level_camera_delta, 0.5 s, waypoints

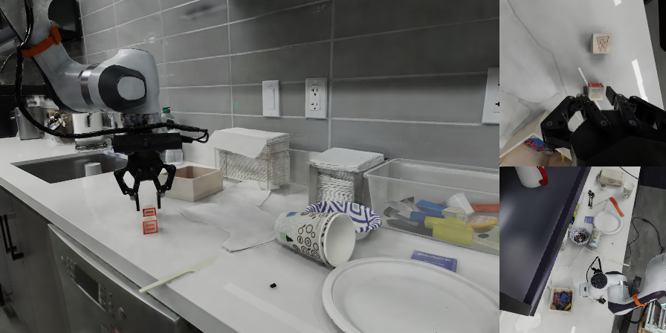R -248 258 750, -1 100 -1, -95 -2 -32, 44. Camera 288, -1 22 97, 100 3 0

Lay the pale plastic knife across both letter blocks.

R501460497500501500501
